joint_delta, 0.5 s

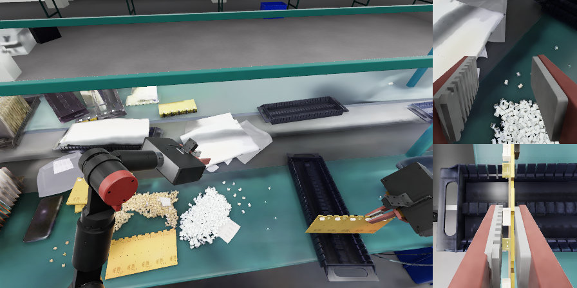R joints 128 -44 -87 -91 82 125 -68, 356 -407 165, 0 50 -87, 100 -1 0, 6. L joints -102 -114 135 -124 9 95 4, 504 47 237, 57 -56 -60, -70 -71 0, 32. Torso joints 540. Base. Head 0 45. Camera 108 2 685, 71 0 -70, 0 -100 0

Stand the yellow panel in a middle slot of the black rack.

R484503502500500489488494 B500500500 E500499
